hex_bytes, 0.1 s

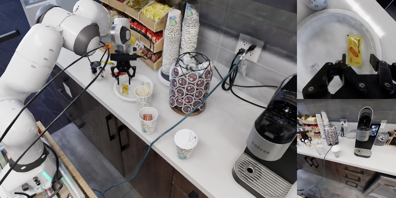R -138 829 1000, 0 91 -41, -100 -1 -3, 58. Camera 863, 0 69 72, 100 0 0

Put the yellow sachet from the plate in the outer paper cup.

7F4801820800800800578
